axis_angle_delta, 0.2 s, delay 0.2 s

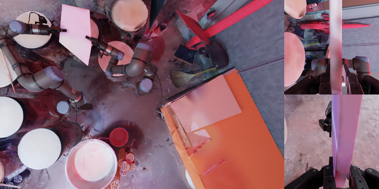R 476 6 1169, 63 76 19, -12 -15 98, 22. L 550 150 1198, -20 -96 -18, -12 -16 98, 25. Camera -156 -142 2408, 5 -12 -99, -28 -96 10

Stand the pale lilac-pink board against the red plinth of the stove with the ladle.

right position: 0.0 0.0 0.0; gripper: 4.4
left position: 0.0 0.0 0.0; rotation: -0.18 0.66 0.73 0.1; gripper: 0.0
